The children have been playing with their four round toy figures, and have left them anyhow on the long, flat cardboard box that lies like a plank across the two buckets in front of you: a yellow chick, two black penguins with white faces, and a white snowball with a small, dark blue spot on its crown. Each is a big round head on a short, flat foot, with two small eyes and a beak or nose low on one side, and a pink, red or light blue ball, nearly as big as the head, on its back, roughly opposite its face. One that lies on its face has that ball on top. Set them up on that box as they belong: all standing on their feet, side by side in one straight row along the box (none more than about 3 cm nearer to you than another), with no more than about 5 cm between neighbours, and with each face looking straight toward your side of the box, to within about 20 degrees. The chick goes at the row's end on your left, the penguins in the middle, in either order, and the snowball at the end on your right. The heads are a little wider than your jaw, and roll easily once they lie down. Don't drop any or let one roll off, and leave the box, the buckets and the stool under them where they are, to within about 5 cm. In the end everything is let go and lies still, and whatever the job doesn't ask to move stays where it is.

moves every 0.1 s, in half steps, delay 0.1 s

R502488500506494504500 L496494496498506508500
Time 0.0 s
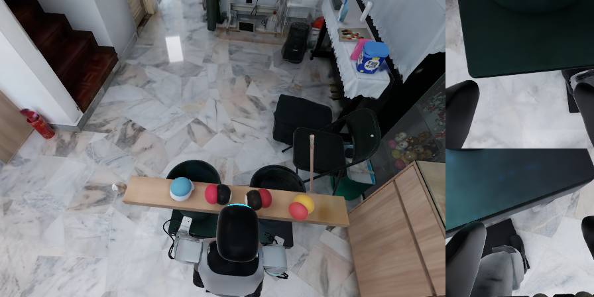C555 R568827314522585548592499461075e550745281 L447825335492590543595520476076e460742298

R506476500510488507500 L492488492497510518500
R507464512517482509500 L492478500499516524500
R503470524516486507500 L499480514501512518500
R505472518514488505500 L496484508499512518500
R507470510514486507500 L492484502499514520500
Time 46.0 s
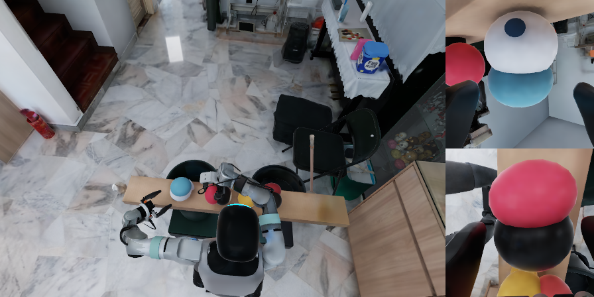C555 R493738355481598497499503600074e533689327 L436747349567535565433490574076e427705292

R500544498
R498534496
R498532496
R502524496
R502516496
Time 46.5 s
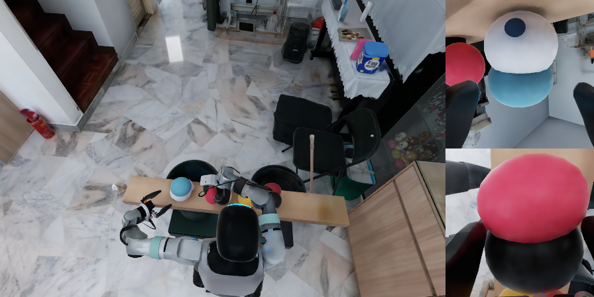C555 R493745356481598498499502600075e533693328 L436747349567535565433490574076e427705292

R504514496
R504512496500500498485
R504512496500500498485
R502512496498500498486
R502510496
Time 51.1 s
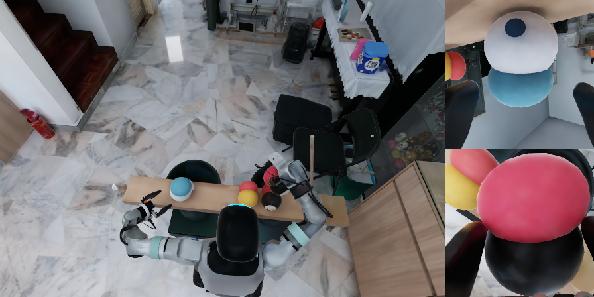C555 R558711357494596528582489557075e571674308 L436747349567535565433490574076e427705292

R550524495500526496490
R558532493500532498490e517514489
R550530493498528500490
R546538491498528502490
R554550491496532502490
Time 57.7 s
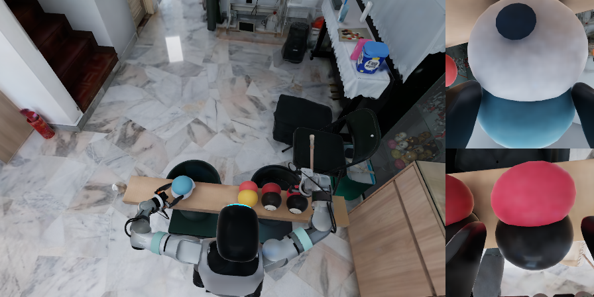C555 R585737352503598521599500486075e580688305 L448749361568534565434490574071e429706298

L502490498
L504474496
L504478496
L506482502
L502488506
L502488506
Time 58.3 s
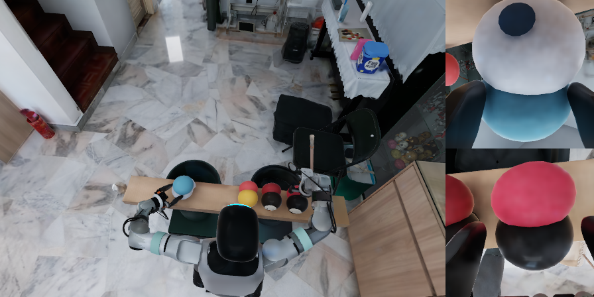C555 R585737352503598521599500486075e580688305 L449748359568537564434492575065e428703298

L500488506
L500488506
L500488506
L500490506
L500492504
L500494502
hold
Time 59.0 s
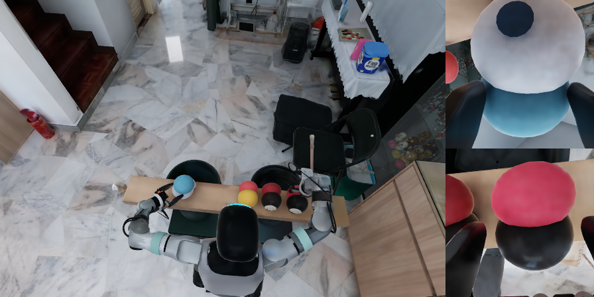C555 R585737352503598521599500486075e580688305 L449747360568535564434491575065e428703298

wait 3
L500506500
L500510500
L500516498498494502511
L500518496496486506511
L508520496494486506507
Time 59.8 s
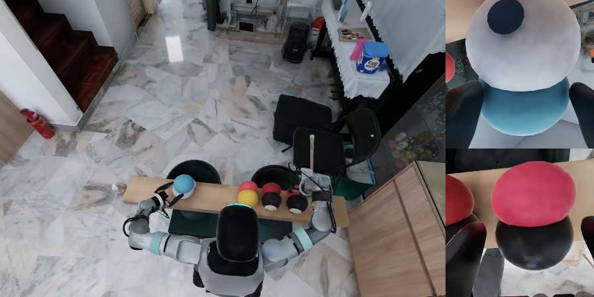C555 R585737352503598521599500486075e580688305 L448747361566534567432490572071e428703298

L516522497494488506500
L512518499492492506500
L510512499492498508500
L510504503488502509500
L510500505485502511500
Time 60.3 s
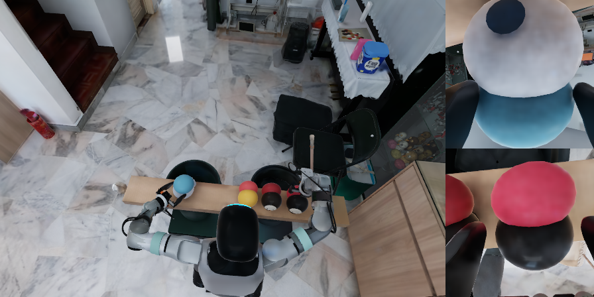C555 R585737352503598521599500486075e580688305 L450748362559537571427488567075e428701297

L515496509481502515500
L519492513477502517500
L517496511479502515500
L512502505483502513500
L508504502487502511500
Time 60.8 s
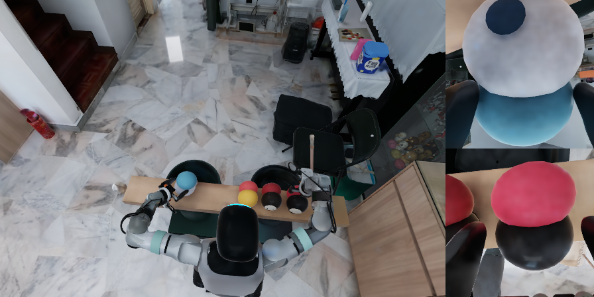C555 R585737352503598521599500486075e580688305 L453745365556551566428490569075e428696298

L506500504490502509500
L506502504492502508500
L506502504492502506500
L506502502494502506500e505490510
L508502504494502504500e505490512
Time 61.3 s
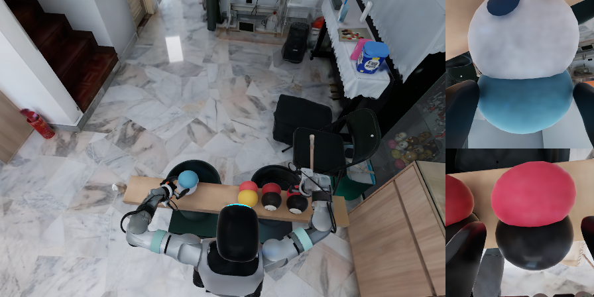C555 R585737352503598521599500486075e580688305 L454744367552558562429490570075e429695299

L506510500490502505500
L502522494486500507500
L506516496486500507500
L508510500488502507500
L508508504490502507500
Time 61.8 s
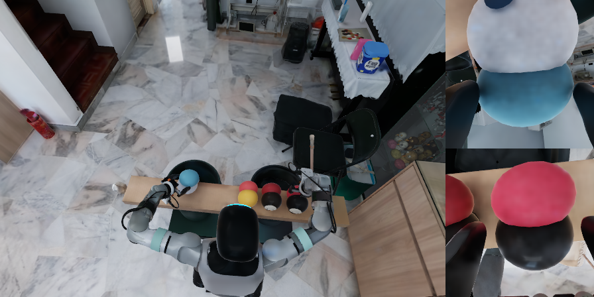C555 R585737352503598521599500486075e580688305 L455743368550562560429490570075e429693301

L510506503490504507500
L506506504492504506500
L502504502496502504500
hold
hold
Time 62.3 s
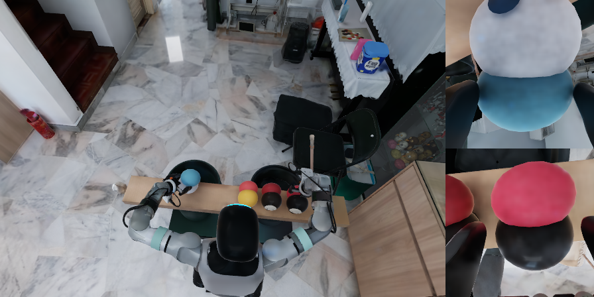C555 R585737352503598521599500486075e580688305 L457744369550566556430492571075e430694302

hold
L500502496
L498502492
L493500488
L491498486
L491496482496498502500
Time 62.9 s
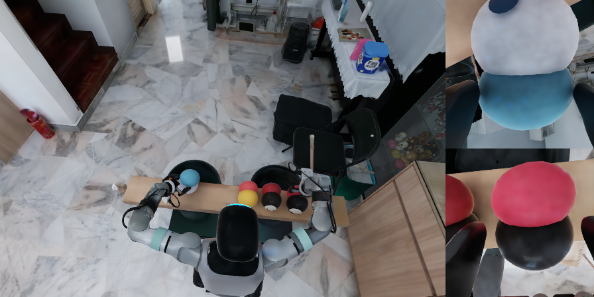C555 R585737352503598521599500486075e580688305 L456744368549567556430491571075e430693301

L489496481492496504500
L491490480478488509500
L491480484471482514500
L493474488463476516500
L495476490459474518500
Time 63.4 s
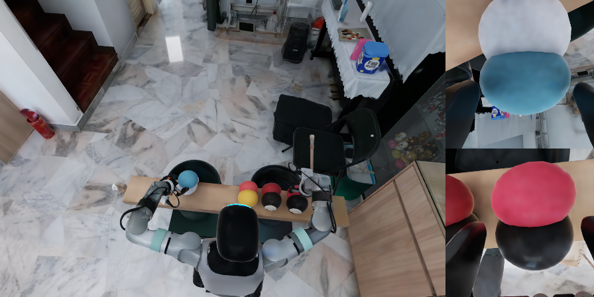C555 R585737352503598521599500486075e580688305 L454740365540575552426494567075e430690301

L510478501459474518500
L519480511459472520500
L510492505473480514500e533484554
L494500498484486509500e517484521
L483510491492492504500
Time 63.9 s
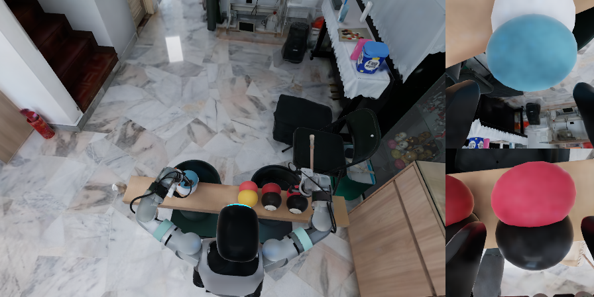C555 R585737352503598521599500486075e580688305 L457733367524589538417498556075e436689312

L496512494494498502500
L500504498
hold
hold
hold
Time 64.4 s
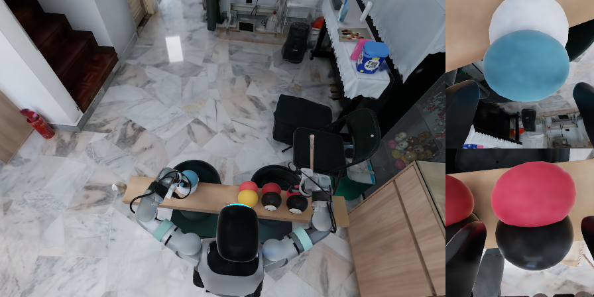C555 R585737352503598521599500486075e580688305 L456735366522591536416499554075e436688312

hold
L504502508
L507502516502500498500
L507502520
L503502518
L503504516502500500500
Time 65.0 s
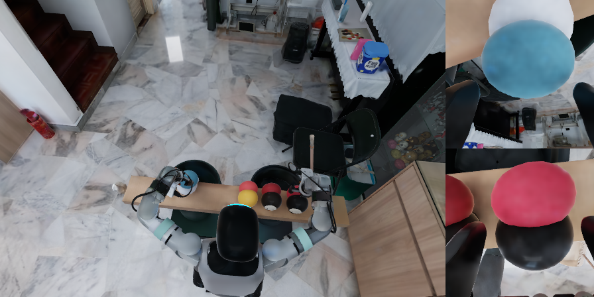C555 R585737352503598521599500486075e580688305 L458735368523590536416500554075e437688313

L501502516e508488506
L501502514e508486506
L501506510500500498500
L500514504
L502508506
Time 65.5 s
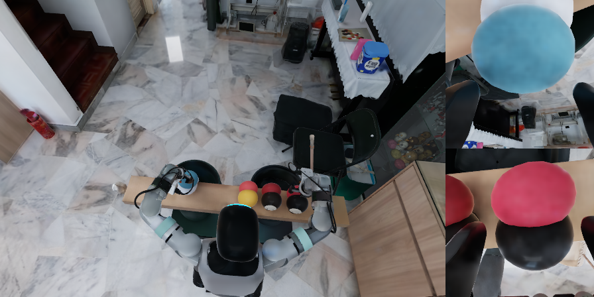C555 R585737352503598521599500486075e580688305 L458735371523590537416499554075e439687315

L504510506
L504510506
L502510506
L500508504e506490502
L500510504e506488502
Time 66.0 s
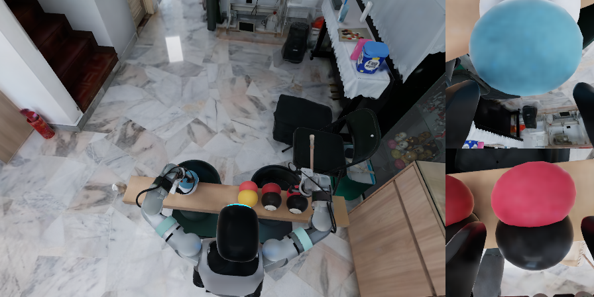C555 R585737352503598521599500486075e580688305 L459737373524590537416500555075e440687317

L500514500
L498518498
L500510500
L500510500
L500508500
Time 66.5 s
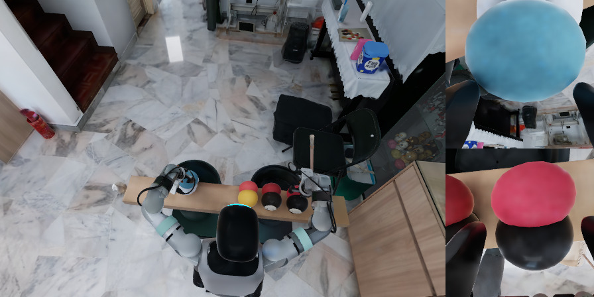C555 R585737352503598521599500486075e580688305 L460739373524590537416500554075e440686317

L500506500
L500506500
L498506498
L498504498
L498504498
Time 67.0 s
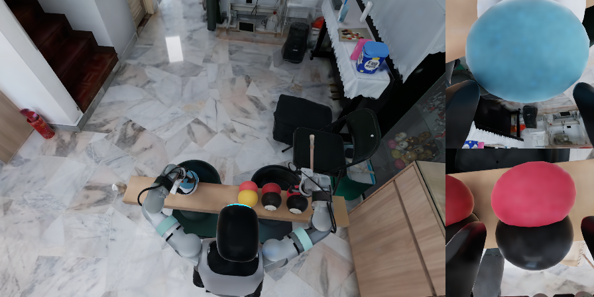C555 R585737352503598521599500486075e580688305 L460739373524590537416500555075e440686317

L498504498
L498504498
L498504498
L498502498
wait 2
L498502500500498502500
hold
L496502496
L496502492
L494502492
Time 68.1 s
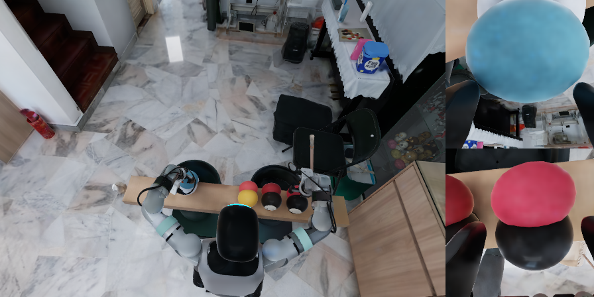C555 R585737352503598521599500486075e580688305 L460739373524589538416500554075e440686317

L496502492
L493504490
L493504490
L493504490
L493506488
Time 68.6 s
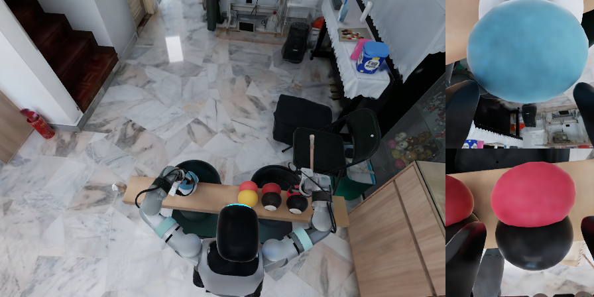C555 R585737352503598521599500486075e580688305 L459739372524589538416499554075e439686315

L493506488
L493506488
L493506488
L493506488
L495506490
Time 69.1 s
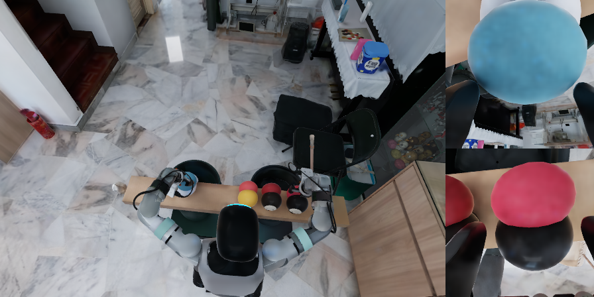C555 R585737352503598521599500486075e580688305 L458739370524589539416499554075e438686313

L496506494
L498506494
L498508496
L500500500500500500500
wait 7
L498500498
L498502496496500500500
L498502494496494500500
L494502494496488502500
L496502494498480500500
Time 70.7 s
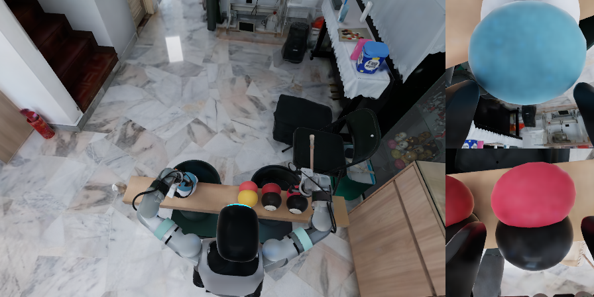C555 R585737352503598521599500486075e580688305 L457739369524589539415499553075e437686313

L500502496498478500500
L500502498498476500500
L502504498498476500500
L502504498498476498500
L502504498498476498500
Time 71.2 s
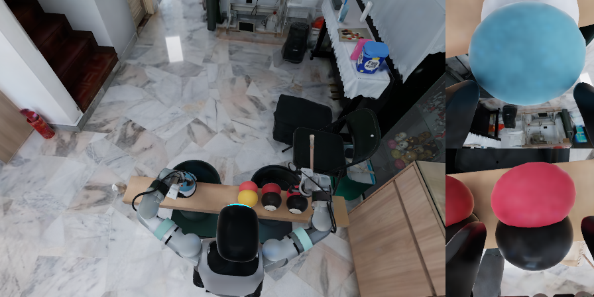C555 R585737352503598521599500486075e580688305 L457739369516589542408498539076e437686313

L504504498498476498500
L504504498498474498500
L504504498498472498500
L504504498498470498500
L506504498498470496500
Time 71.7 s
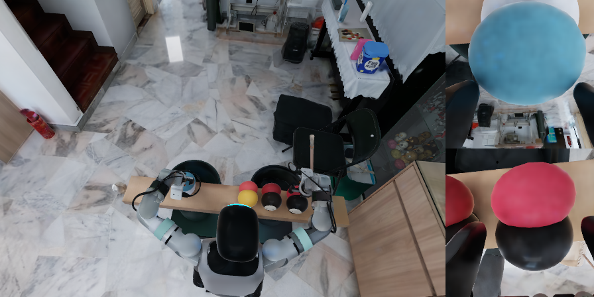C555 R585737352503598521599500486075e580688305 L456739370508589545402497522076e437686313

L506504498498468496500
L508506498498464496500
L508504498498462496500
L510504497498460496500
L510506497498460496500
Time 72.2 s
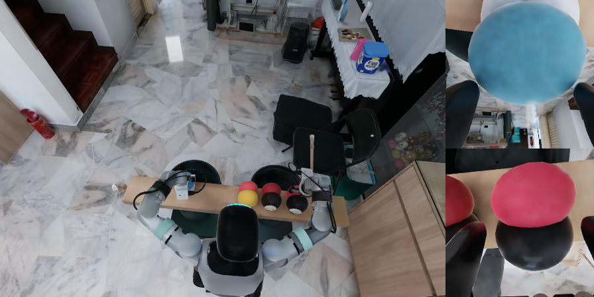C555 R585737352503598521599500486075e580688305 L456739370494589546400497493076e437687313

L510506497498474494500
L510504497498488494500
L510504495498498494500
L510506497
L500500500500500500500
